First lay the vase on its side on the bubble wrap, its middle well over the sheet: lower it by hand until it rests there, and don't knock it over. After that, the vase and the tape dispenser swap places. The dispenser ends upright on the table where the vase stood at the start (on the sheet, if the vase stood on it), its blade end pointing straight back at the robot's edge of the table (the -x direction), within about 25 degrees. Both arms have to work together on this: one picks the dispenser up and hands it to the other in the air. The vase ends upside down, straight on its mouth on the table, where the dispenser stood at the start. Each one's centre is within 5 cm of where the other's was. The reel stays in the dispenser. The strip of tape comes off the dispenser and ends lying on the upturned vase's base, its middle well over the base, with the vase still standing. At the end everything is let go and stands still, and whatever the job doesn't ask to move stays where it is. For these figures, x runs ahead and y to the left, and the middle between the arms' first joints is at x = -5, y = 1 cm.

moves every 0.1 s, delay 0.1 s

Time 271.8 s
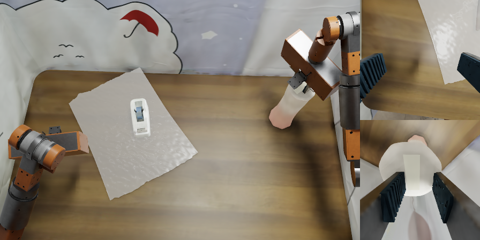C566 R583713374514598516442495581032e599686306 L423731330496597524599500514088e405715263

R500495500
R500490500
R499478501504500501533
R497467502508500502533
R498472502508500502540
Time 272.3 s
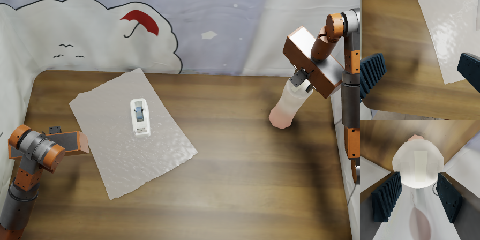C566 R582705374514597520442491581054e599685307 L423731330496597524599500514088e405715263

R498480502507500501534
R499491501503500500522
R500498500500500500510
hold
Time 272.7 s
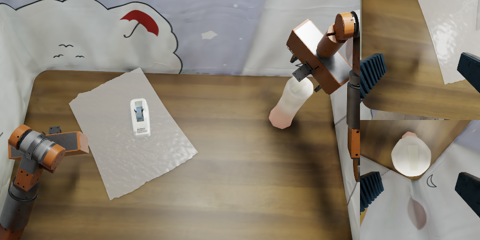C566 R582700374513596526442486580088e600684307 L423731330496597524599500514088e405715263

hold
hold
hold
hold
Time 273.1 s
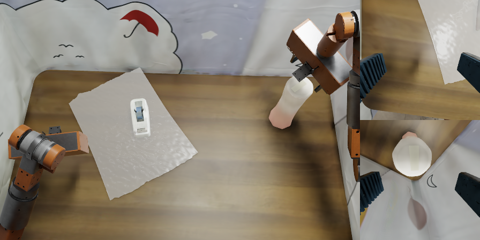C566 R582700374513596526442486580088e600684307 L423731330496597524599500514088e405715263

hold
hold
hold
hold
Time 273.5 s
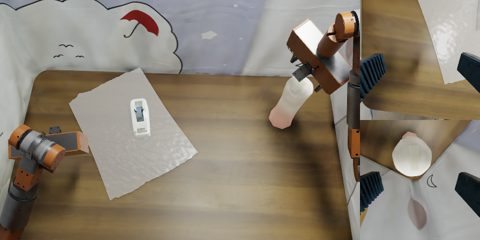C566 R582700374513596526442486580088e600684307 L423731330496597524599500514088e405715263

hold
hold
hold
hold
